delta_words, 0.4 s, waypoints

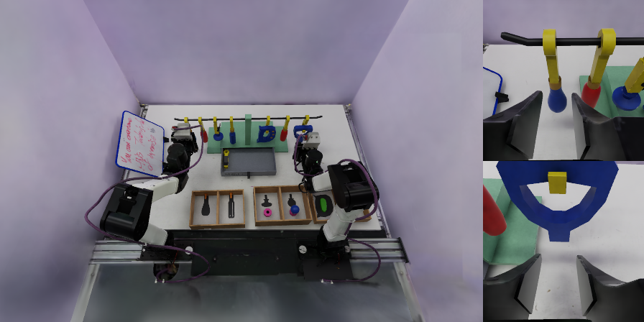R 266 875 603, -1 20 98, 100 0 1, 42. L -231 769 596, -1 4 100, 100 2 1, 36. Camera 950, -1 86 52, 100 1 0

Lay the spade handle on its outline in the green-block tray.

R right 0 open 1 L left 4 up 9 away 4 tipaway 2 tipright 1
